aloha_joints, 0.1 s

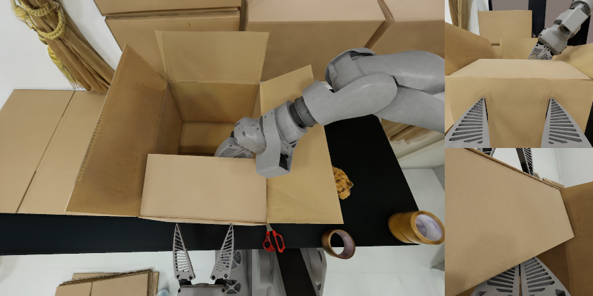R joints 3 -8 -81 -58 -10 38 52, 492 254 232, -8 65 -76, 12 76 64, 0. L joints 140 -3 -9 -130 -7 -22 -10, 324 284 202, 99 1 -15, 1 -100 0, 120. Camera 321 238 698, 40 0 -91, 0 -100 0
[2.444, -0.057, -0.161, -2.268, -0.123, -0.376, -0.174, 1.00, 0.058, -0.143, -1.410, -1.014, -0.171, 0.662, 0.915, 0.00]

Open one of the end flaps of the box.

[2.444, -0.057, -0.161, -2.268, -0.123, -0.376, -0.174, 1.00, 0.056, -0.156, -1.350, -1.072, -0.121, 0.644, 0.995, 0.00]
